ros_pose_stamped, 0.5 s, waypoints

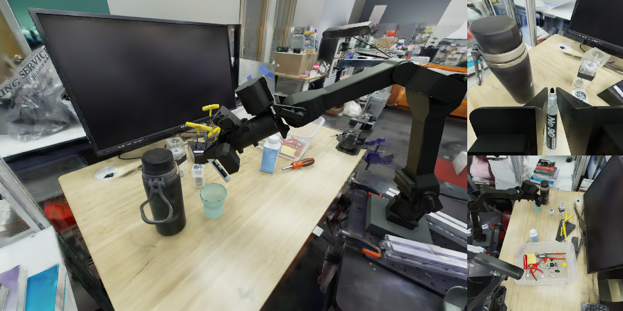R 502 262 192, 72 41 -56, 50 -87 1, 9. Camera 231 575 463, 43 -71 -55, -84 -55 5
pose: {position: {x: 0.5016, y: 0.2624, z: 0.1917}, orientation: {x: -0.851, y: -0.230, z: -0.457, w: 0.117}}
gripper: {position: 0.0085}

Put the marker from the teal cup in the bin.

pose: {position: {x: 0.4722, y: 0.0776, z: 0.2284}, orientation: {x: -0.939, y: -0.082, z: -0.330, w: 0.050}}
gripper: {position: 0.0000}
